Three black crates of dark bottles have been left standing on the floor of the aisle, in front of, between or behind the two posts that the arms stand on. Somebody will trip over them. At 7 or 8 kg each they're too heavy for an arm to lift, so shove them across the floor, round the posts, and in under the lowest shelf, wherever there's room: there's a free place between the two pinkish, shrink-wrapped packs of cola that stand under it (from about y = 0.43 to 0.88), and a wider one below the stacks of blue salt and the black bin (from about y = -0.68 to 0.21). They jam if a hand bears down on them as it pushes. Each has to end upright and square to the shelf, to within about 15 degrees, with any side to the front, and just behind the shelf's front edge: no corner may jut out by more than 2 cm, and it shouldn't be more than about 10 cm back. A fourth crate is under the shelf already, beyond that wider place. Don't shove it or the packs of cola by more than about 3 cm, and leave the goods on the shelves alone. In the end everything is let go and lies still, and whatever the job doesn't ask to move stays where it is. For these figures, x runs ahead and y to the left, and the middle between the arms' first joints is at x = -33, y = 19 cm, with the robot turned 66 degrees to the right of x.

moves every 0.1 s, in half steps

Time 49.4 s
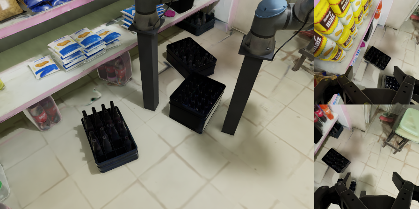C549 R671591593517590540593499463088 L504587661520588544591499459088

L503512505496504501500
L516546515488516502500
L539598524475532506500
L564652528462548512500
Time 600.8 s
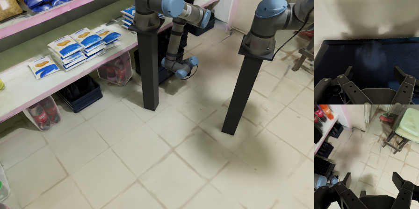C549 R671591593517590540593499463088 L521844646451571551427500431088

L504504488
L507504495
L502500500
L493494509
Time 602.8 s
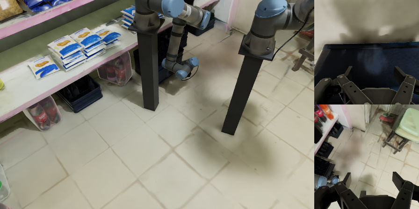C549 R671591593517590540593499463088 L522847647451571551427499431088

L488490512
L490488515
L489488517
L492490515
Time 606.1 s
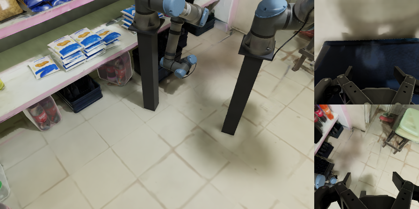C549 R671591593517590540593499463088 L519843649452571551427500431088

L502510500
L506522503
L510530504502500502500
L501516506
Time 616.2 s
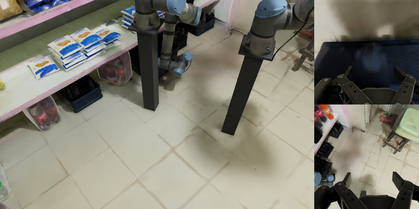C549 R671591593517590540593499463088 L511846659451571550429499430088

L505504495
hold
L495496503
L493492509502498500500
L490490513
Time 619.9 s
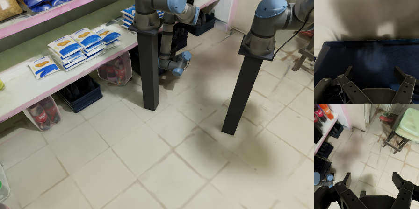C549 R671591593517590540593499463088 L509845663450571550429500430088

L489488517
L489488517
L489488517
L487484520
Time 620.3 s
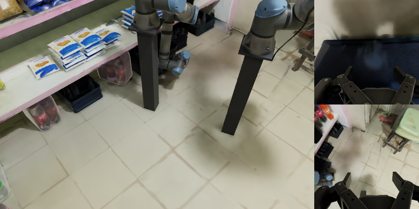C549 R671591593517590540593499463088 L507844664450571550429499430088

L500500500500500500500
L500500500
L516510486
L507508491
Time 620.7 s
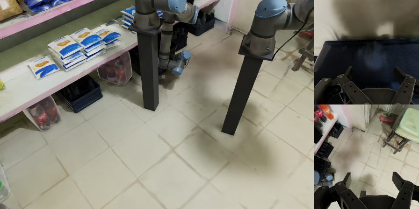C549 R671591593517590540593499463088 L508845664450571550429499430088

L503504494
L495496503
L493492509
L490490513
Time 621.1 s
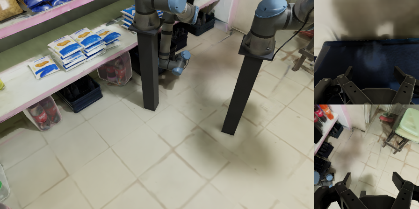C549 R671591593517590540593499463088 L507844664450571550429499430088

L491488517
L489488517
L491488517502498498500
L489488517
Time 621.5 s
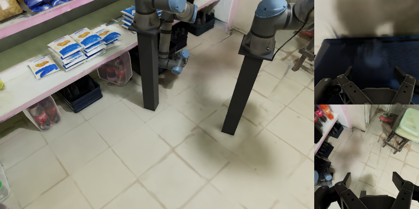C549 R671591593517590540593499463088 L506843665450571550428499430088

L500500500500500500500
L500500500
L512508490
L505506495
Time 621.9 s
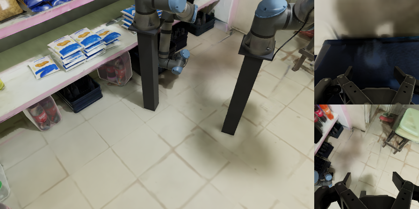C549 R671591593517590540593499463088 L507843665451571550428499430088

L505504495
L500512498
L502524498502500498500
L503532496
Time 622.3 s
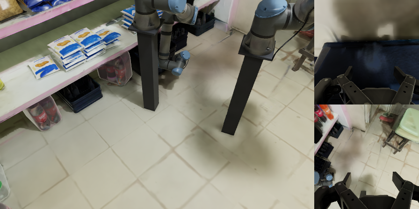C549 R671591593517590540593499463088 L507846664451571550428500430088

L498518502
L493502509
L490490513500498500500
L492488515
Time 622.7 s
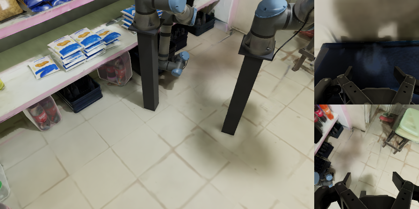C549 R671591593517590540593499463088 L506847665451571550429500430088

L491488517
L489490517
L489488519
L500500500500500500500
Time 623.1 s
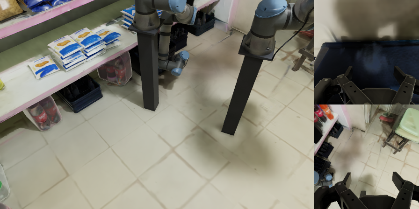C549 R671591593517590540593499463088 L506846665451571550429500430088

L500500500
hold
L503500494
hold
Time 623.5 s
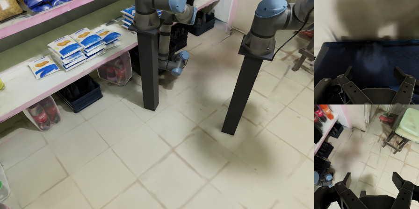C549 R671591593517590540593499463088 L506846665451571550429500430088

hold
L495496503
L493494509500500502500
L490490515
L491488519
L489486519
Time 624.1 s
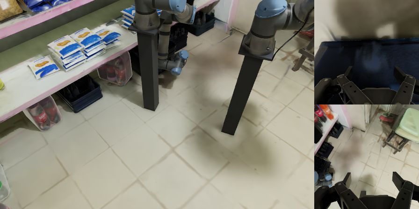C549 R671591593517590540593499463088 L504846665451572549428499430088

L488484522
L500500500500500500500
L500500500
L509504491
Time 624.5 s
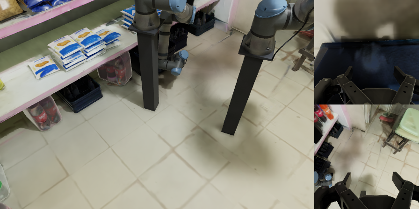C549 R671591593517590540593499463088 L504846665451572549428498430088

hold
hold
L497494508502500498500
L494490513506498499500
L489488517
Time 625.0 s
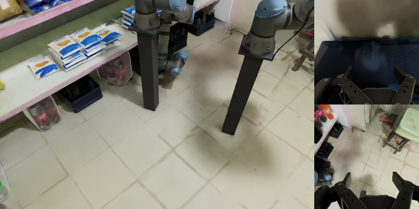C549 R671591593517590540593499463088 L503845666451571550429500430088

L491490517
L488490514
L485486518
L482484522
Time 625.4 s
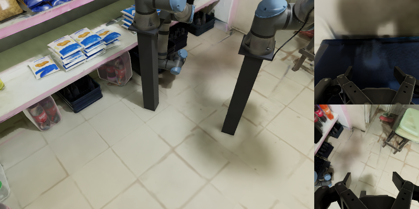C549 R671591593517590540593499463088 L503844666451571550428500430088

L500500500500500500500
L500500500
L519510483
L514506490
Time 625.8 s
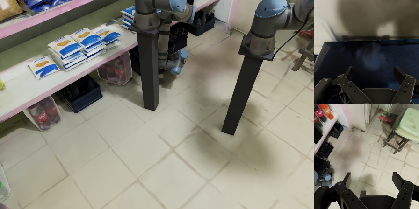C549 R671591593517590540593499463088 L504844666451571550428500430088

L509516495
L510522504502500500500
L512524504
L501510506
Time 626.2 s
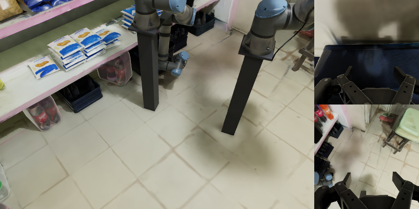C549 R671591593517590540593499463088 L505848666451571551428500430088

L495498509
L490492513
L492488515500498500500
L491488517
